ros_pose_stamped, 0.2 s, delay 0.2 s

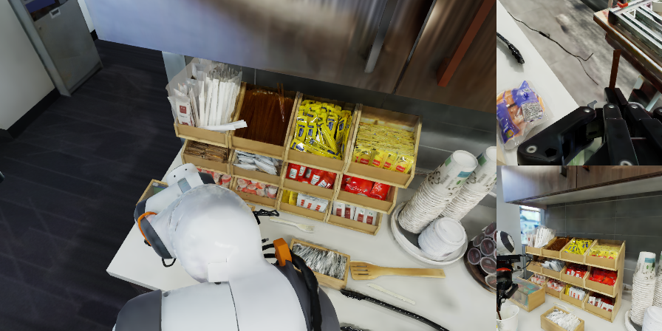R 371 93 160, -43 -72 -55, -85 52 -1, 5. Camera 128 22 947, 60 22 -77, 35 -94 1
pose: {position: {x: 0.3713, y: 0.0934, z: 0.1598}, orientation: {x: 0.429, y: -0.767, z: 0.236, w: 0.415}}
gripper: {position: 0.0046}

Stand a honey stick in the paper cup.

pose: {position: {x: 0.3785, y: 0.0989, z: 0.1361}, orientation: {x: 0.432, y: -0.770, z: 0.231, w: 0.408}}
gripper: {position: 0.0000}
